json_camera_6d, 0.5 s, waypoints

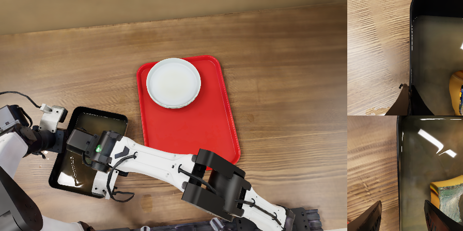R -179 145 807, -16 29 94, -97 -23 -10, 51. L -342 66 853, 21 -4 98, 97 14 -20, 3. Camera 861, -1 -33 -94
{"right": {"position": [-0.179, 0.145, 0.807], "rotation": [-0.192, 0.929, -0.318, -0.968, -0.233, -0.096], "gripper": 0.051}, "left": {"position": [-0.342, 0.066, 0.853], "rotation": [0.129, -0.990, -0.063, 0.970, 0.139, -0.198], "gripper": 0.003}}

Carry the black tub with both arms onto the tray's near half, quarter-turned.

{"right": {"position": [-0.178, 0.153, 0.824], "rotation": [-0.205, 0.922, -0.327, -0.969, -0.239, -0.066], "gripper": 0.051}, "left": {"position": [-0.342, 0.066, 0.853], "rotation": [0.129, -0.990, -0.063, 0.970, 0.139, -0.199], "gripper": 0.000}}
